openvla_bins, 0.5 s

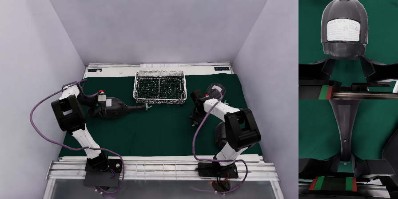R 291 138 1023, 20 37 91, 80 47 -37, 40. L -306 64 1047, 66 33 67, 13 83 -54, 86. Camera 964, -4 -54 -84

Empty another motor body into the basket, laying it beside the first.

83 135 125 129 145 154 0 128 128 128 128 128 128 254
